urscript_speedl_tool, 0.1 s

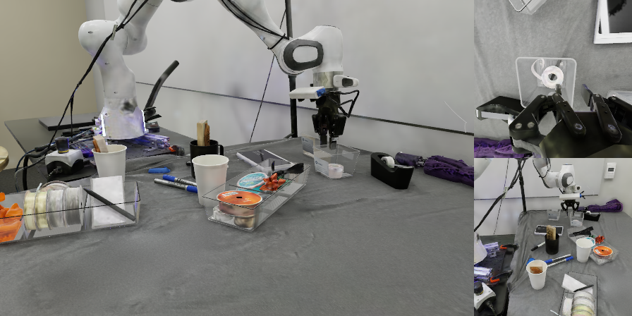R 281 273 1047, 5 99 -11, -37 12 92, 39. Camera 353, 0 29 96, 100 0 0

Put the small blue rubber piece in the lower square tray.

speedl(in_tool([0.007, 0.013, -0.080, 0.00, 0.00, 0.00]), a=5)
rq_move(136)
